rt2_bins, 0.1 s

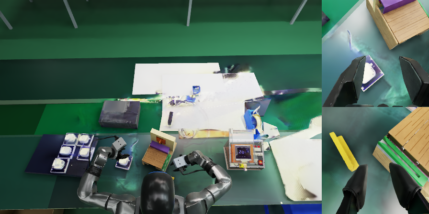R 232 -71 91, -17 72 -67, 92 36 15, 30. L 291 192 186, 33 -54 -77, -79 -60 8, 45. Camera -97 -6 1178, 57 0 -82, -1 -100 -1

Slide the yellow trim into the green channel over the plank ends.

0 124 128 126 121 126 140 160 128 128 128 128 128 128 112
